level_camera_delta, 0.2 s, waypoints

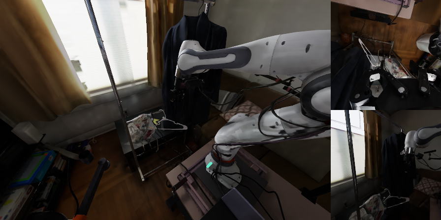R 71 412 594, -15 99 -8, -73 -17 -66, 71. Camera 1069, 0 62 78, 100 0 0

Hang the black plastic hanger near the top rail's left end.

R491538504500499502499
